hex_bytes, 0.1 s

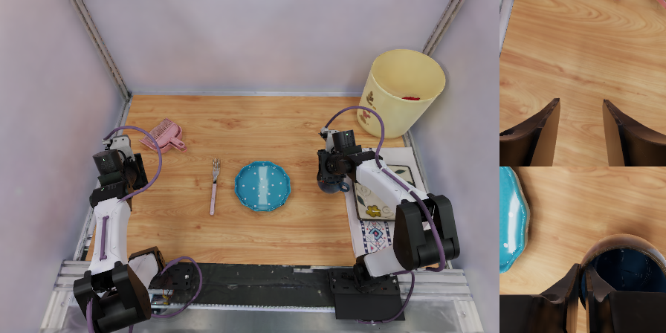R 219 878 475, -27 84 47, 96 19 21, 7. L -366 820 447, -17 66 73, 97 0 23, 42. Camera 966, -1 86 51, 100 2 0

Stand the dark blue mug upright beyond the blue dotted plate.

8AF73E8D18487E57B2FFF800800800800800800871
